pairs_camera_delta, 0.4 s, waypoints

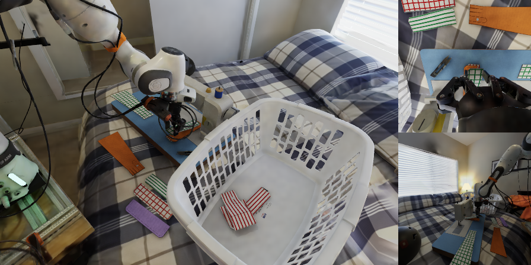R -117 -10 894, -10 72 68, -72 -52 45, 47. Camera 732, 2 -71 -70

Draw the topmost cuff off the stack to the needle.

position x=-47 y=-38 z=+45 rotation rx=-0.2 ry=+0.4 rz=+0.2 grip=-11
